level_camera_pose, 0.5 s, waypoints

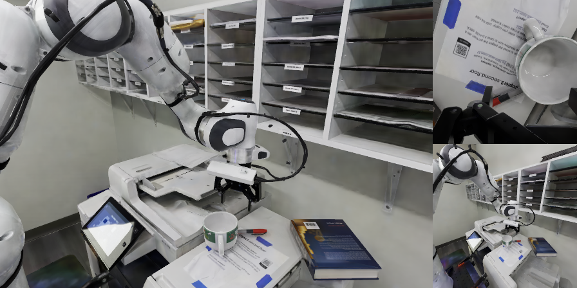R 59 468 721, -4 100 2, -90 -4 43, 88. Camera 632, 0 33 94, 100 1 0
R515617430496600502410496543088

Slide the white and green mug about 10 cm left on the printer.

R515618431496600502410495544088
